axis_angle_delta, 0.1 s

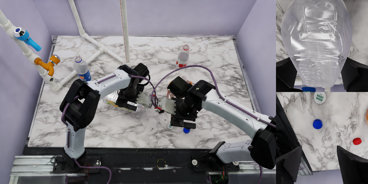R 162 -178 125, 3 10 -99, 99 -12 1, 70. L 303 102 54, 5 0 -100, -95 32 -5, 77. Camera -168 40 957, 49 -1 -87, -1 -100 0

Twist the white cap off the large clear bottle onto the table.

right position: 3.3 6.0 6.9; rotation: 0.51 0.01 -0.86 29.9; gripper: 7.0
left position: 1.8 -2.3 5.7; rotation: -0.76 -0.57 0.32 21.7; gripper: 3.7
